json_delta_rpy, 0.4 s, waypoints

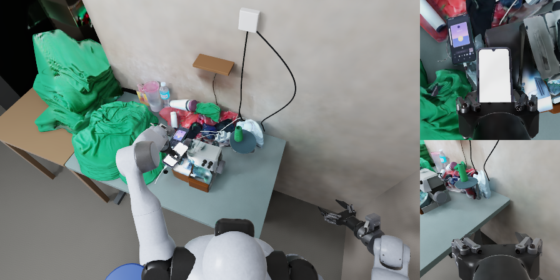R 296 -447 239, 75 31 -59, 37 -93 -1, 90. L 595 283 104, 19 -12 -97, -53 -85 0, 80. Camera -84 42 1304, 55 3 -83, 3 -100 -2

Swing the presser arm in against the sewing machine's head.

{"left": {"position": {"x": -2.9, "y": -9.2, "z": 0.7}, "rotation": {"roll": 0.0, "pitch": 0.1, "yaw": -0.1}, "grip": 0.75}}
